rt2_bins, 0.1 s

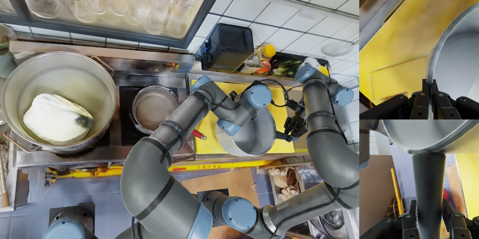R 294 -647 190, -69 32 -65, 63 -18 -75, 34. L 446 -381 206, 22 -33 -92, -82 -57 1, 5. Camera 147 190 1036, 26 -32 -91, -9 -95 31

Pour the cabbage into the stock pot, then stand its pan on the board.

0 128 126 126 129 129 128 255 127 126 126 128 129 128 254
